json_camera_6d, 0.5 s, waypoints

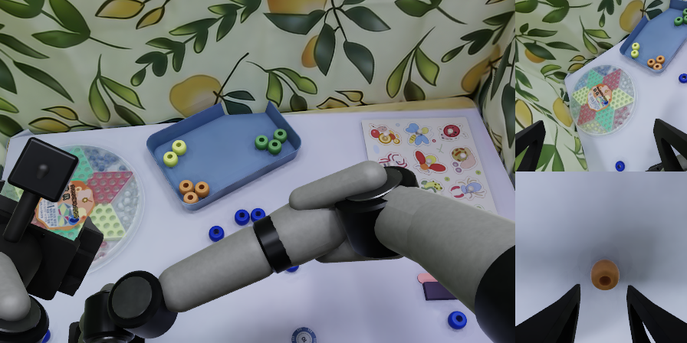R -204 278 746, 0 53 85, -99 11 -6, 39. L -225 39 517, -8 -36 93, 87 43 24, 89. Camera 827, 0 -53 -85
{"right": {"position": [-0.204, 0.278, 0.746], "rotation": [0.124, 0.841, -0.527, -0.992, 0.107, -0.064], "gripper": 0.039}, "left": {"position": [-0.225, 0.039, 0.517], "rotation": [0.486, -0.828, -0.281, 0.871, 0.429, 0.242], "gripper": 0.089}}

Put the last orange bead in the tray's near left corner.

{"right": {"position": [-0.206, 0.284, 0.757], "rotation": [0.125, 0.841, -0.527, -0.992, 0.107, -0.065], "gripper": 0.040}, "left": {"position": [-0.225, 0.039, 0.517], "rotation": [0.486, -0.828, -0.281, 0.871, 0.429, 0.242], "gripper": 0.089}}
